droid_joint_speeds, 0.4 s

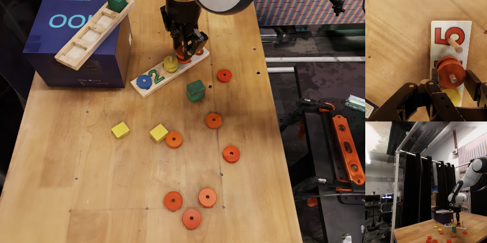R joints -5 17 -8 -120 4 137 -59, 569 -124 45, -1 0 -100, -69 72 0, 35. Camera 530 328 552, 4 -45 -89, -100 -9 0

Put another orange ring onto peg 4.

[0.00, 0.03, 0.00, -0.01, 0.01, 0.04, -0.01, 0.99]
